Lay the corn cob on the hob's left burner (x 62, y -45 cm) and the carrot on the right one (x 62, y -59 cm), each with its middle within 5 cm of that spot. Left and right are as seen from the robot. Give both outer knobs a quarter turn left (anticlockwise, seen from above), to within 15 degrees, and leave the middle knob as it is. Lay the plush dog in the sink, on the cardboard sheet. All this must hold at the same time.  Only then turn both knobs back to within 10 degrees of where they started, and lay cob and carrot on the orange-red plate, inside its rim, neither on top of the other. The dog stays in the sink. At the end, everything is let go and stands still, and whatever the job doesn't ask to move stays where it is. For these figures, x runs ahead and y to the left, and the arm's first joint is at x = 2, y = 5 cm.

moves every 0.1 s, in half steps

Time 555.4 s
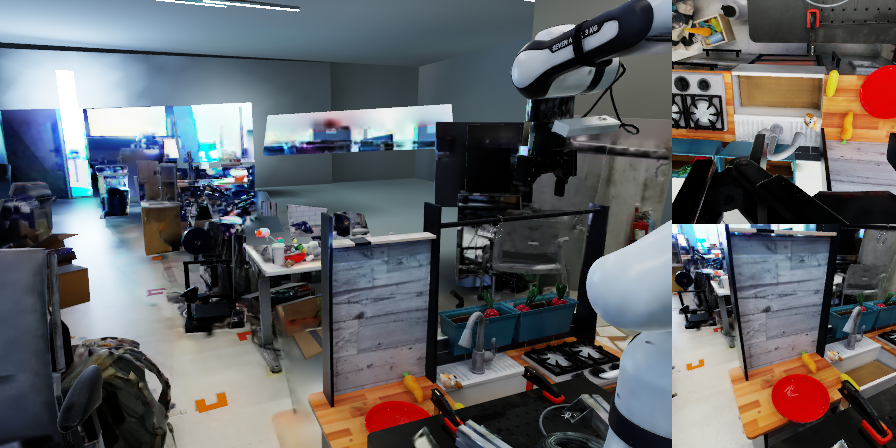C513 R616542475505600508407508464088e625476352

R493530504499502503467
R488558508496502505467
R483584514496504508470
R477598520495506511480
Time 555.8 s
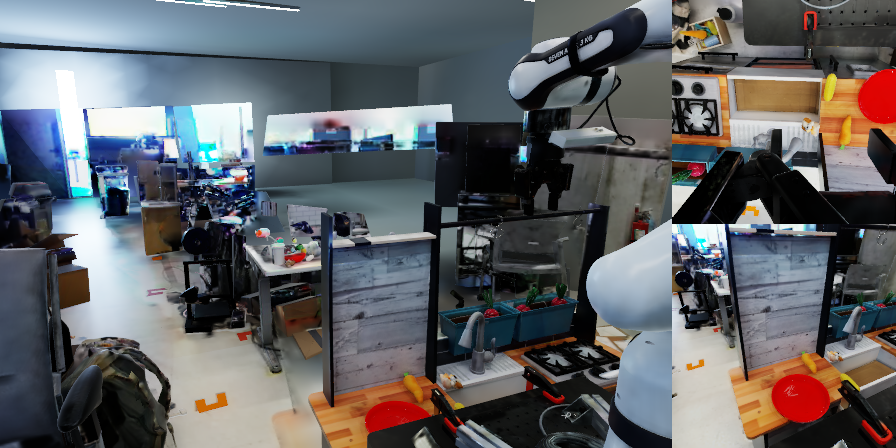C513 R615549476504600506407506464061e625475354

R476602521496506512489
R476600521496506512500
R475598520496506512500
R472596519497508514500
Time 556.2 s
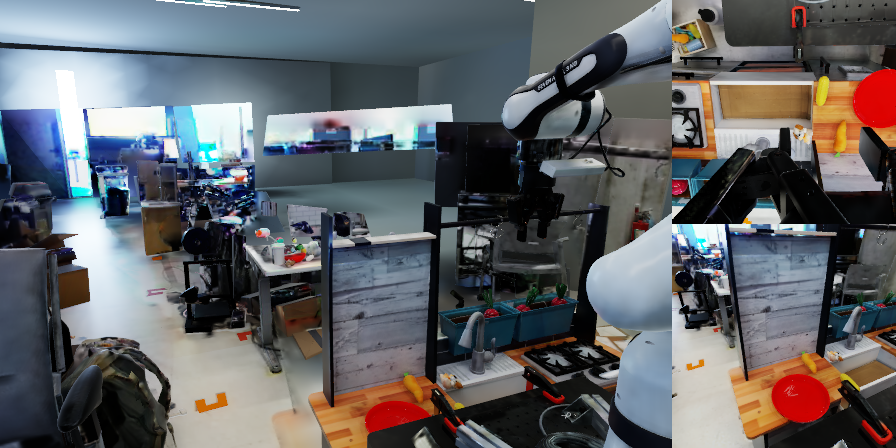C513 R612564478500600502406501466055e624473360

R470594520497508514500
R471596522497508514500
R473596521496506512500
R473596521496506512500
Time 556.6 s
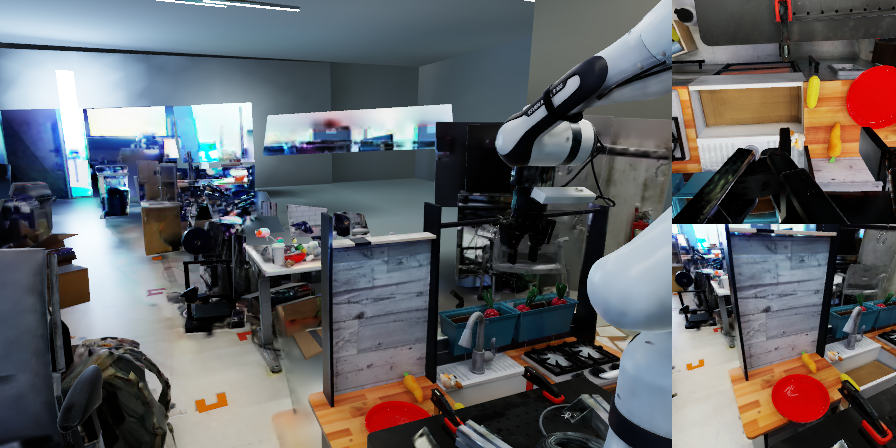C513 R609579480495600500405495469055e623471369

R474598522496506512500
R474598522496504512500
R475598524496504512500
R477598523496502512500
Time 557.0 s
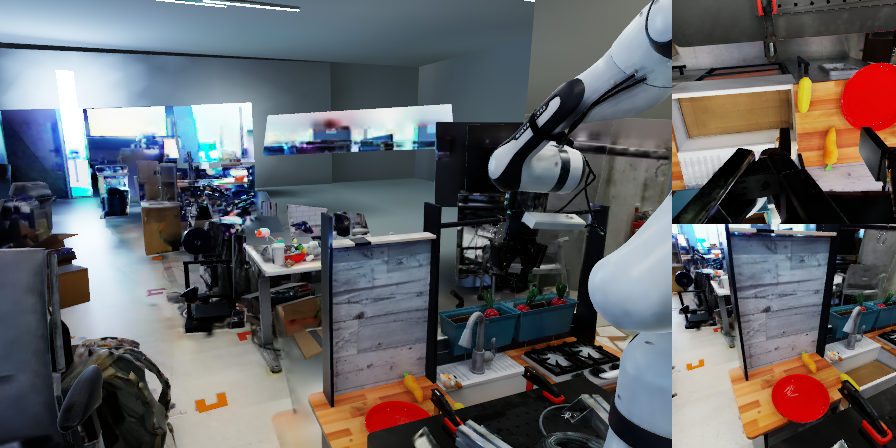C513 R605593482490599498405490472055e621471380

R477598523496502512500
R478600525495504511500
R478600525495504511500
R479600526497504509500
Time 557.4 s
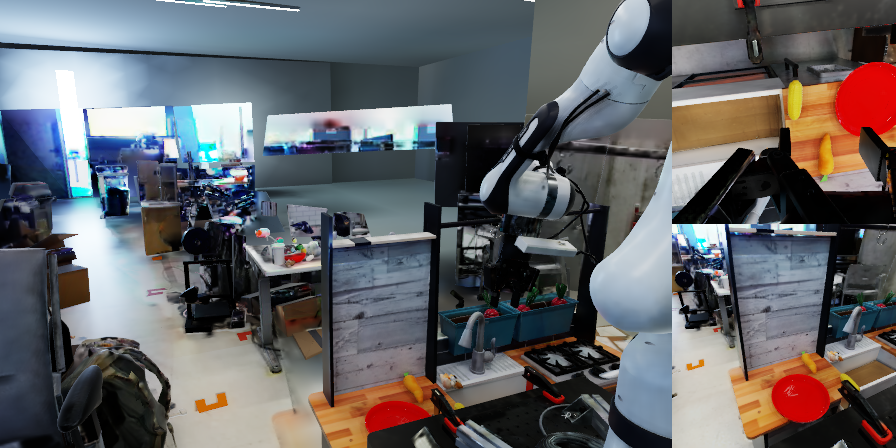C513 R602608483484599494405483474055e617472393

R480598531497502509500
R482598534499502506500
R481598537502502499500
R480600535504502495500
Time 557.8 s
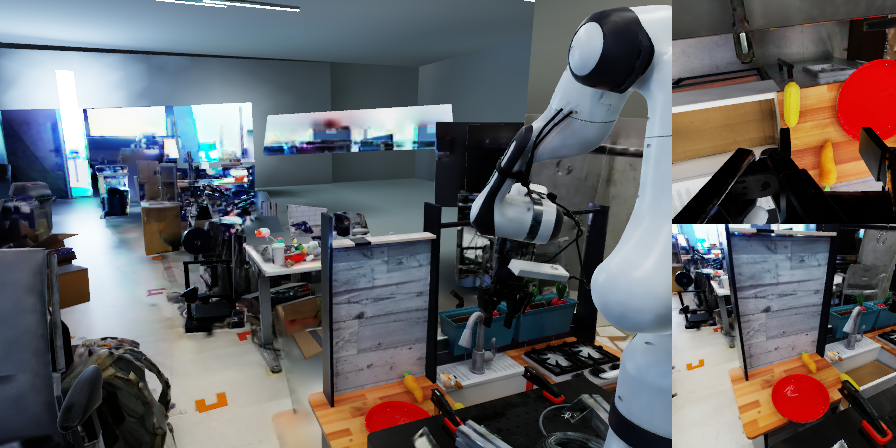C513 R600622485482598493405481476055e612475407

R478602535504502492500
R476602533504502492500
R476602533506502491500
R478604535505504489500
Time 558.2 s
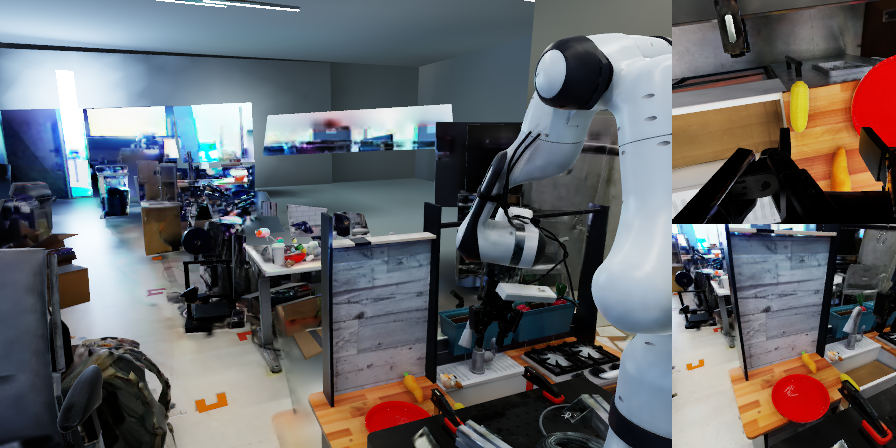C513 R597636487486599495404486477055e606482419

R479604533505504489500
R478604535505504489500
R478604535505506489500
R478604535507506488500
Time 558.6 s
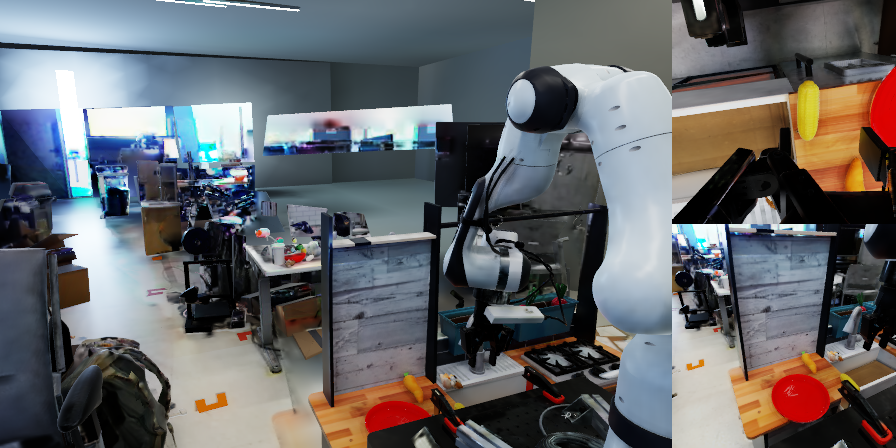C513 R594650490492600496403491477055e600490431

R478600535508506490500
R481578530507506493500
R485566527505506494500
R486554526505506494500
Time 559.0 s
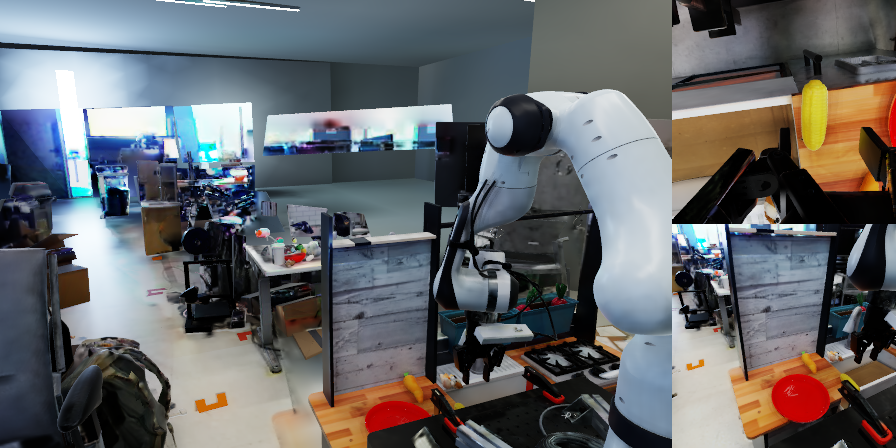C513 R592662491496600497403496478055e595500438

R486546526505506497500
R487540523505506497500
R490536521505506497500
R491530518505506497500
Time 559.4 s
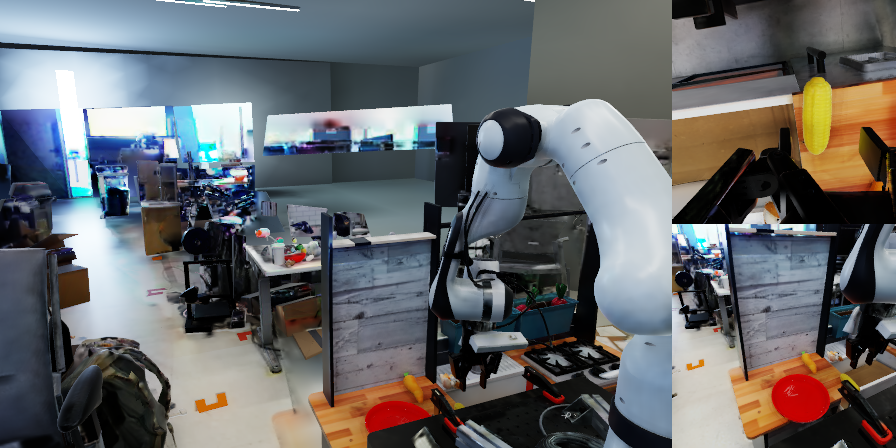C513 R591668493498600498402497479055e592505442

R491526518505504497500
R490522517505504497500
R492522517505504497500
R494520516505504497500
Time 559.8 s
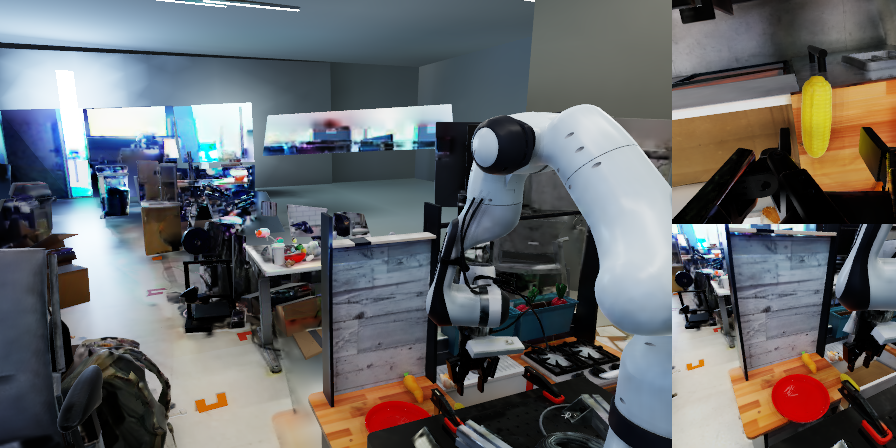C513 R590671493499600498402498479055e591508443

R496516515505504497500
R497510514503504498500
R499504513504504499500
R500500514504504499500
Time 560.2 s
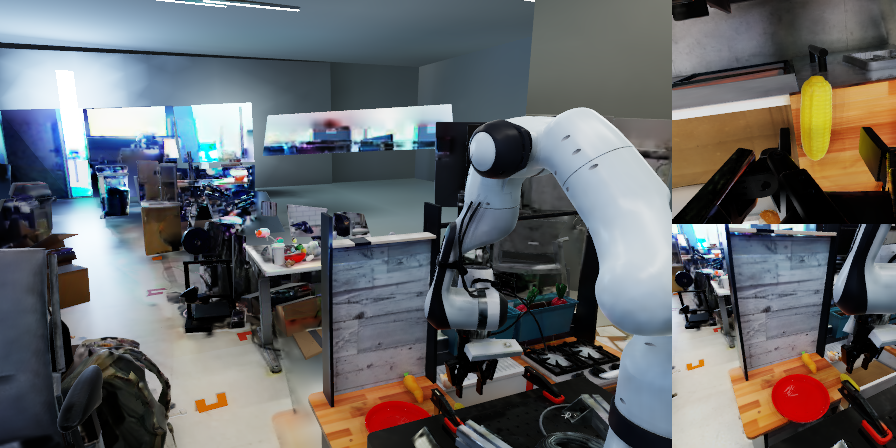C513 R589673494499600498402499479055e590509444

R501500512504504499500
R501500512504504499500
R500500510
R500502507
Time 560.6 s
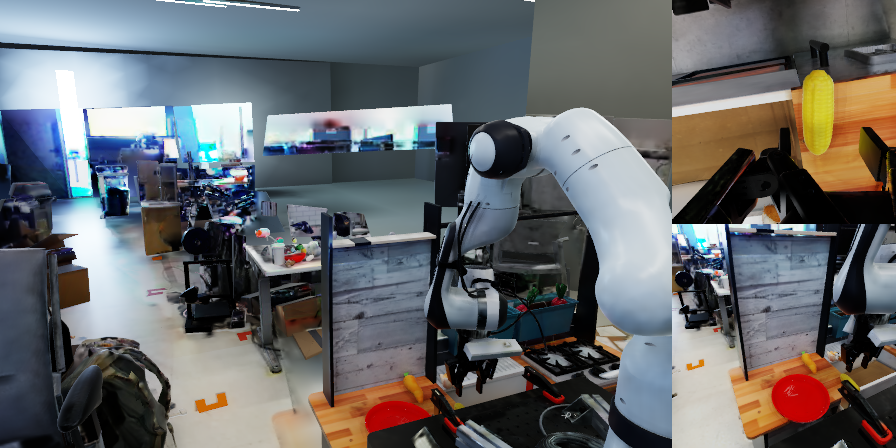C513 R590672495499600500402499480055e590509444

hold
hold
hold
hold
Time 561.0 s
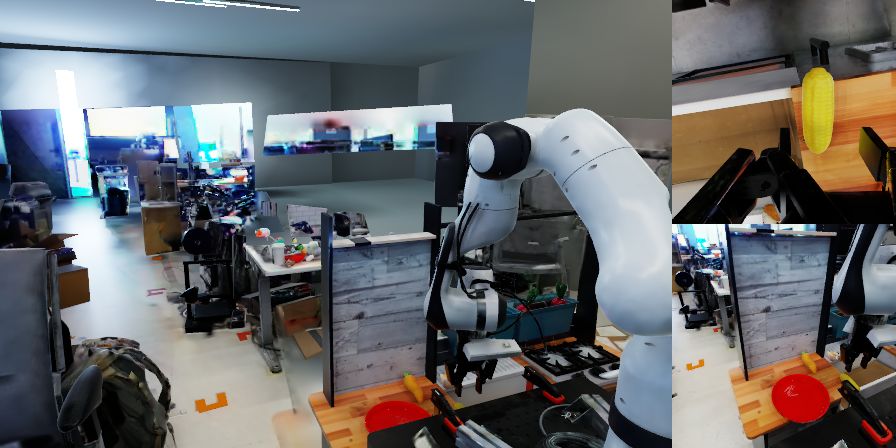C513 R589673495500600500402500481055e589510444

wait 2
R497528502500496500500
R492552503500494500500
R492556503500492500500
R489562502500492500500
R491560504498492501500
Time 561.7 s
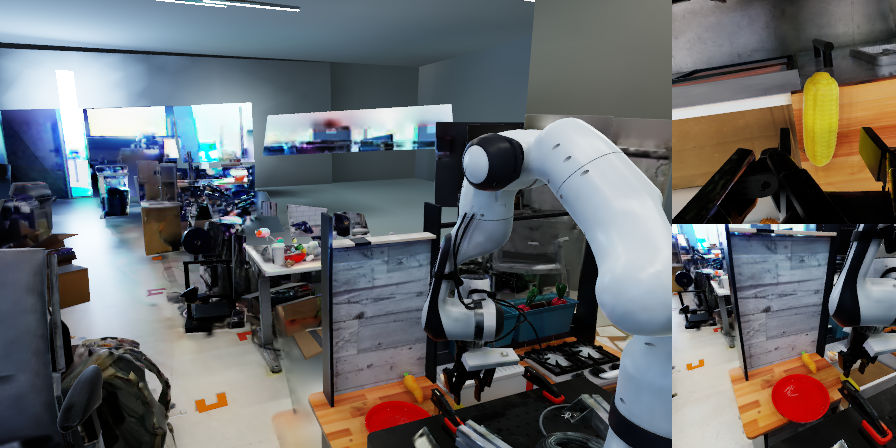C513 R589680495501600501402501479055e588516447

R492546506499492503500
R493540507499492503500
R495534506499494503500
R496530505501494504500
